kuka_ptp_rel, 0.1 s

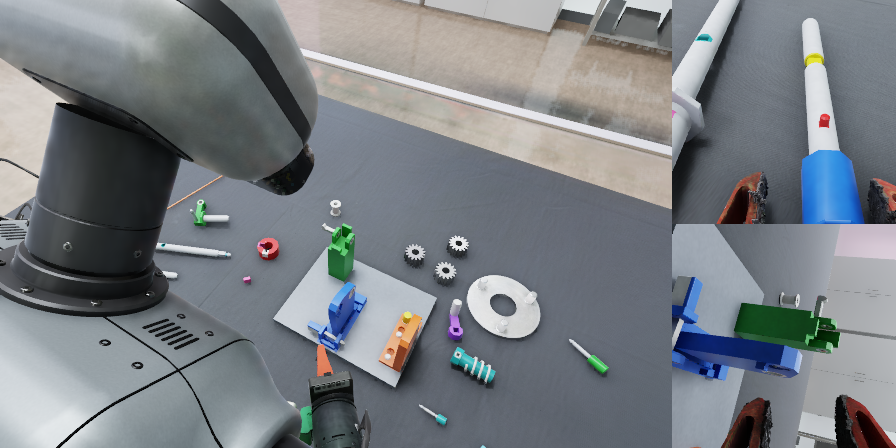R joints -41 132 -19 -139 -66 -36, 186 -77 155, 72 62 -32, 24 20 95, 21. L joints 32 102 -108 74 -72 -19, 177 464 14, 36 -88 -29, -92 -39 3, 33. Camera 4 -197 696, 57 33 -76, 50 -87 0

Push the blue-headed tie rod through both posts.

R: GRIP(20.5)
L: PTP_REL {A1 0.01, A2 -0.04, A3 0.38, A4 -0.03, A5 0.29, A6 0.09}
L: GRIP(34.3)
